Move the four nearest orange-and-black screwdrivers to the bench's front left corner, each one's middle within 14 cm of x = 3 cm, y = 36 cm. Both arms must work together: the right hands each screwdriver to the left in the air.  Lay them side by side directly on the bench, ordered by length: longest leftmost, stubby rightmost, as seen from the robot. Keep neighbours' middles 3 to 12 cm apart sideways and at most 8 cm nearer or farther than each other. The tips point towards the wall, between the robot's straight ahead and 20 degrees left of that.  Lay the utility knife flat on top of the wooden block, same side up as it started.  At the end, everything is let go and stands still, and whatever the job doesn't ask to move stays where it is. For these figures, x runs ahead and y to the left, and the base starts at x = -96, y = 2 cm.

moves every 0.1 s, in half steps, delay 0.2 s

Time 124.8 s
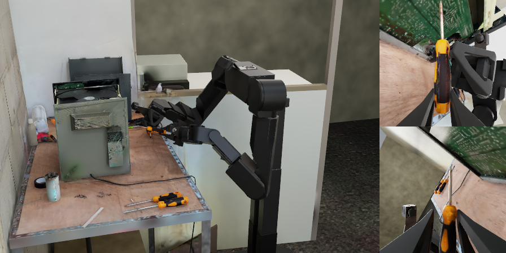C520 R463658685496518402446582517030e499681794 L471665694411509544515414548020e567705645

R498502570510492509505 L506490443482498490490
R496510563515488513505 L508480423476498491490
R490510547512492510500 L506474431478496496490
R482512547512492510500 L507476433479496494490
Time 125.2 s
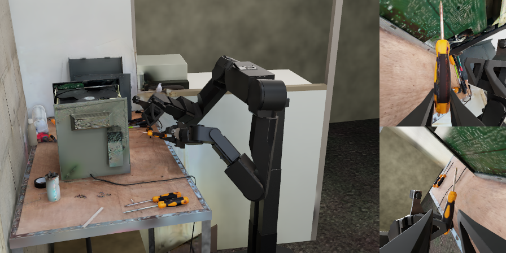C520 R463656697501523403438577517033e501675805 L473669689414523545506416555020e564704639

R485512550515488513500 L510482432479500487490
R477510550516492511500 L506478431477500493490
R476504551513492512508 L506478431476498495490e472460427
R480504553514488515508e501474523 L512488433477500487490e475456428
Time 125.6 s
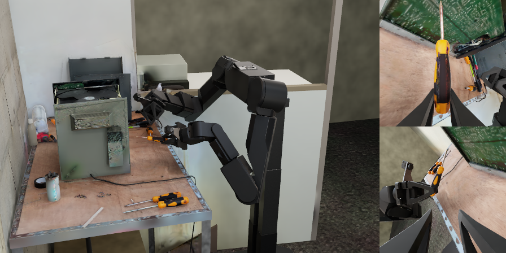C520 R463658706508533406430569518035e502669812 L474668675416539539496425566020e557698624

R479506550513492512505 L508486438480498490490
R476502547513494514505 L504484430477498493490
R480508553516488517505 L512494433477500487490
R479504548513490514500 L508492431476498489490
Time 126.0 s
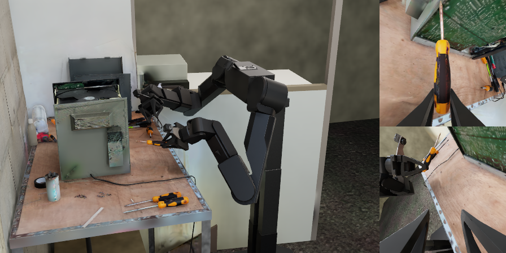C520 R462659715514543411421559516042e502663816 L476668662421553532489436576020e552689610

R478506548513494512500e495448530 L505496433476498491490
R483508551514490515500e496438534 L508508431477498487490
R484514554517490511500 L506514431477498485490e515430429
R484520547516490511506 L503516428477496485490e514424431
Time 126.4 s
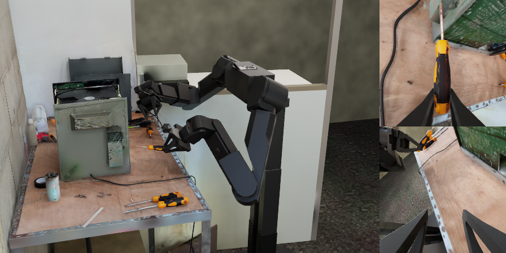C520 R460659724516553417412546513046e501656821 L479668650428565524483450585020e552678596

R486524546515488513506 L503516420473496486490
R484522545514490510500e496446522 L505520426477496485490
R483524551515492513500e497436524 L505522428478496483490
R484530560521490514500 L505520426476498482490e516424453
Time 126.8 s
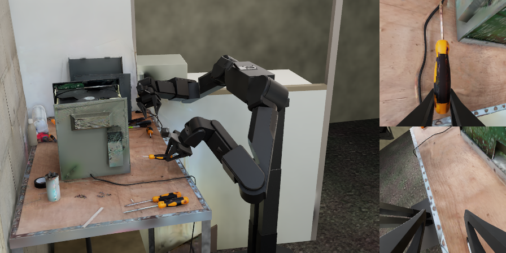C520 R459662733518562424407536507051e501649825 L481672637435575513478465591020e556665584

R485530550517490511500 L506518425478496483490e514420454
R484530545516490511500e497464510 L504514416473494486490
R484528554516488515500e499454512 L504520422475496484490
R485526558519492512500 L506520431480496484490
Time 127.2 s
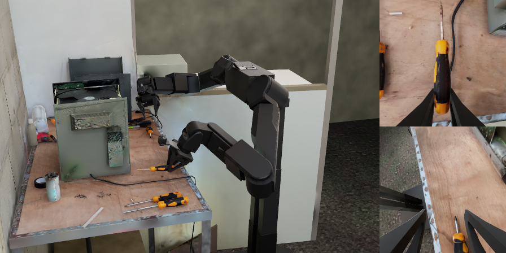C520 R457665742518571432403526502051e501641828 L483677626445584503475480595020e560655577

R483530556519490514500 L504510437483494489490e507444477
R488534555518486516500 L499506454485496494490e499448481
R487522544512492510500e500466508 L501500463487498496490
R488518540512494510500e502462509 L498500479494498498490
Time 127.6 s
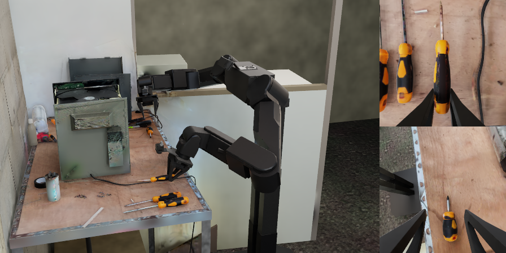C520 R455671753515581444401512491051e501634830 L485682614455589492473496596020e562646573

R489518545516494511500 L498496487
R492518533510496507500 L495494488e496476493
R492514527507496504500 L497494489e494472492
R495514525505496504500 L498488487495498503490
